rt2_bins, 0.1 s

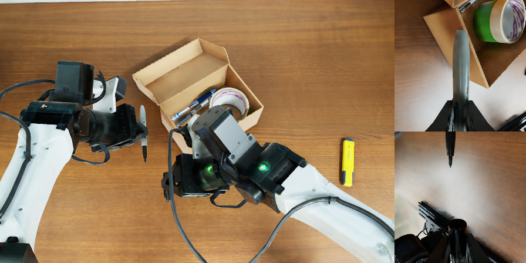R 208 69 186, 1 71 -70, 8 -70 -71, 13. L 319 127 161, 21 -57 -80, 7 -80 59, 10. Camera 30 33 916, 36 -2 -93, -3 -100 1

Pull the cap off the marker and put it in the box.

0 138 125 127 121 123 135 254 121 131 119 138 131 131 255
